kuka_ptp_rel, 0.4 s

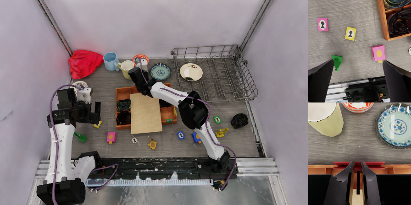R joints 46 134 112 -15 35 23, 481 78 126, 86 8 -50, 9 -100 0, 10. L joints 9 53 55 -59 10 16, 208 319 194, 56 -8 -82, -16 -99 -1, 85. Camera -167 -5 978, 50 1 -87, -1 -100 -2

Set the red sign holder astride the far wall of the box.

R: PTP_REL {A1 -0.08, A2 0.58, A3 -1.24, A4 1.88, A5 -0.07, A6 -0.06}
R: GRIP(0.0)
